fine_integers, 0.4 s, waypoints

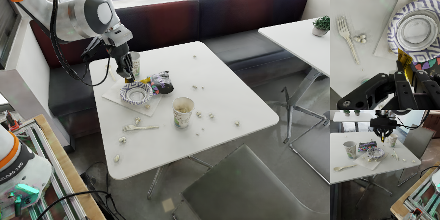R 456 88 157, 14 -21 -97, 70 71 -5, 12. Camera 173 -435 624, 44 49 -75, 75 -66 1
45570,8807,15745,11056,27029,-2033,1158

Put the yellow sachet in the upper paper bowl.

47075,12813,10553,11554,26565,-1598,0
